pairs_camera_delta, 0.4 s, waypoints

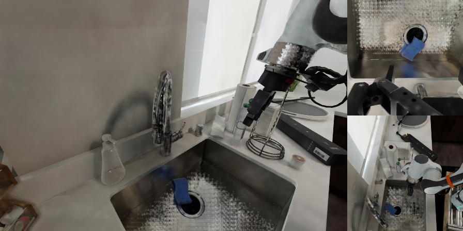R 235 22 432, -27 86 42, -66 15 -74, 88. Camera 434, 5 -90 -42

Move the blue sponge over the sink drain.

position x=-117 y=+115 z=+56 rotation rx=+4.2 ry=+19.4 rz=+6.9
